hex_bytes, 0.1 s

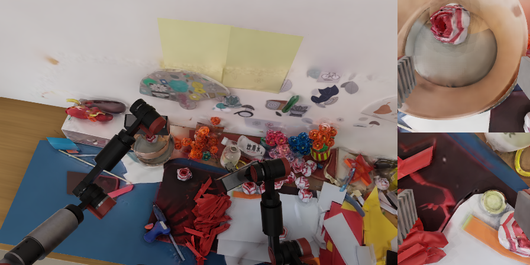R 130 1113 388, -14 95 28, 89 -1 46, 61. L -154 1086 551, 2 98 20, 100 -1 -5, 65. Camera 1258, 1 89 46, 100 -2 0

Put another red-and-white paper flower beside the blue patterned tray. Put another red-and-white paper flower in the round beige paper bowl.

74192A7B87DF7FE8791F679186D7F98077FC7D7115
